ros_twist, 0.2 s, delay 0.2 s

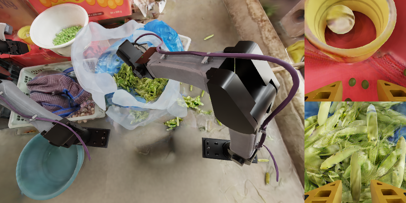R 342 73 231, 55 11 -82, 22 -97 2, 28. L 418 721 250, 64 -9 -76, -11 -99 3, 33. Camera 25 -16 737, 28 7 -96, 9 -99 -5

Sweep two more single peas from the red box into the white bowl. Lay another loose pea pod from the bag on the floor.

right_twist: {linear: {x: 0.006, y: 0.001, z: -0.026}, angular: {x: -0.01, y: 0.00, z: -0.01}}
right_gripper: {position: 0.028}
left_twist: {linear: {x: -0.001, y: 0.000, z: -0.025}, angular: {x: 0.00, y: -0.01, z: -0.06}}
left_gripper: {position: 0.034}
